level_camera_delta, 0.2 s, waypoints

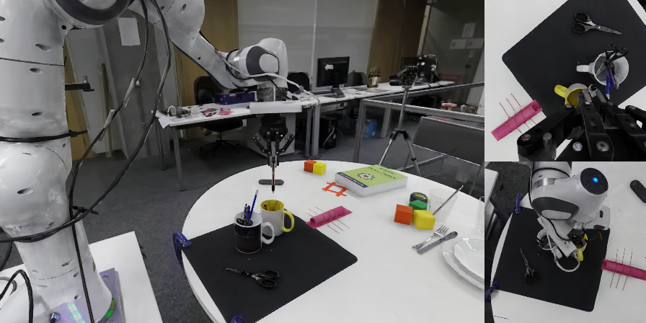R 85 303 751, 0 97 -25, -99 3 13, 9. Camera 576, -1 37 93, 100 3 0

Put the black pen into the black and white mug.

R488504464497493520491
